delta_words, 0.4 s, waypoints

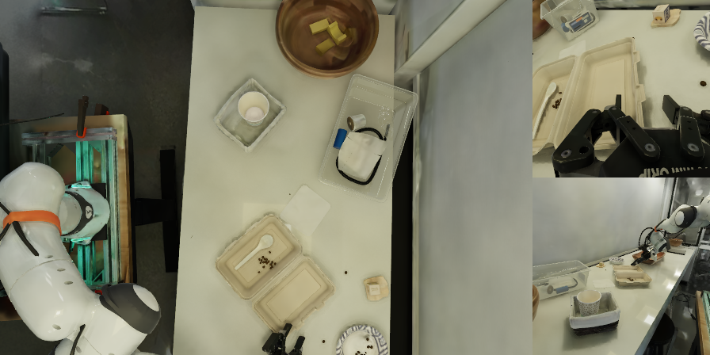R 86 1088 -361, 47 51 72, 62 38 -68, 60. Camera 1133, 0 100 8, 100 0 0

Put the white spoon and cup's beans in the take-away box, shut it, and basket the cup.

R right 1 down 8 away 1 tipnear 2 cw 1 tipright 1 close 5
